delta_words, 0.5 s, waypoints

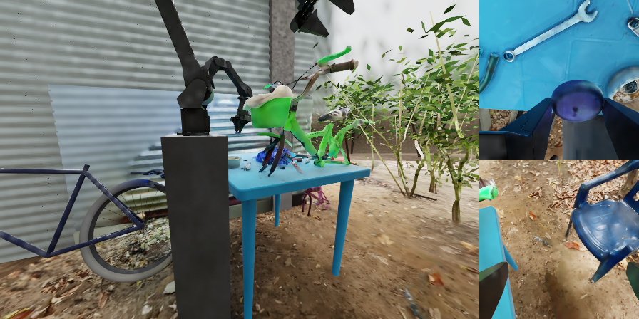R 233 -253 444, 75 65 6, 8 1 -100, 86. L -9 15 1023, -19 98 -11, 46 -1 -89, 33. Camera 205, 0 19 98, 100 0 0

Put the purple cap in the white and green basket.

R right 0 tipaway 0 open 1 L right 7 up 128 near 158 tipaway 5 cw 27 tipright 15 close 33
